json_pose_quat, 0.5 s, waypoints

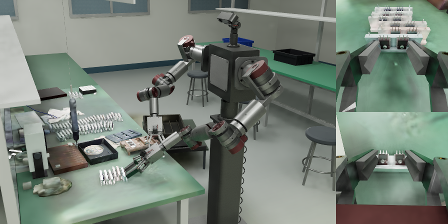R 429 86 25, 16 58 -80, 97 -26 0, 44. L 618 224 21, 85 -5 -53, -6 -100 0, 44. Camera 930 1679 871, -32 -88 -34, -94 34 0
{"right": {"position": [0.429, 0.086, 0.025], "rotation": [0.193, -0.753, -0.576, -0.253], "gripper": 0.044}, "left": {"position": [0.618, 0.224, 0.021], "rotation": [0.012, 0.874, -0.026, 0.484], "gripper": 0.044}}

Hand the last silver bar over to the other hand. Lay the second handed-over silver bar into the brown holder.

{"right": {"position": [0.428, 0.085, 0.035], "rotation": [0.194, -0.753, -0.576, -0.253], "gripper": 0.030}, "left": {"position": [0.610, 0.224, 0.023], "rotation": [0.012, 0.875, -0.025, 0.484], "gripper": 0.030}}
